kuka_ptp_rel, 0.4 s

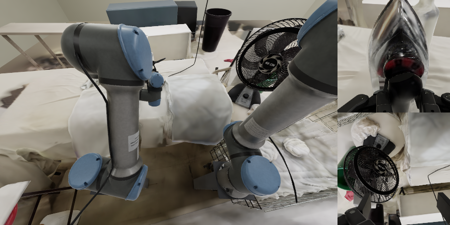R joints 1 -93 28 -23 -62 88, 261 -538 721, 47 3 -88, -3 100 2, 87. L joints -99 -127 -116 31 119 -18, 676 191 125, 81 35 -46, 40 -92 1, 31. Camera -49 3 660, 57 3 -82, 3 -100 -1

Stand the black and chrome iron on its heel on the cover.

R: GRIP(87.5)
L: PTP_REL {A1 -1.23, A2 -5.86, A3 -0.15, A4 11.37, A5 2.40, A6 2.26}
L: GRIP(0.0)
